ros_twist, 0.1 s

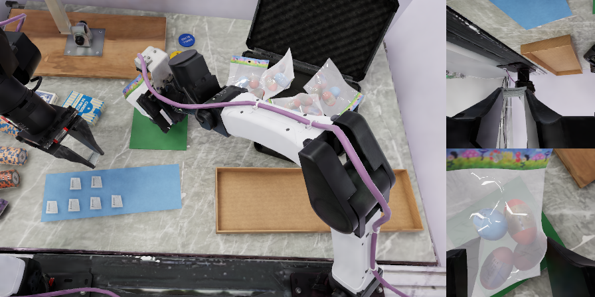R 400 91 68, 43 67 -61, 85 -53 1, 68. L 229 198 168, -22 -45 -87, 88 -47 2, 25. Camera 13 4 707, 41 -9 -91, 0 -100 9

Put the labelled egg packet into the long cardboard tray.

right_twist: {linear: {x: -0.091, y: -0.055, z: 0.014}, angular: {x: -0.02, y: 0.03, z: 0.17}}
right_gripper: {position: 0.062}
left_twist: {linear: {x: 0.000, y: 0.000, z: 0.000}, angular: {x: 0.00, y: 0.00, z: 0.00}}
left_gripper: {position: 0.020}
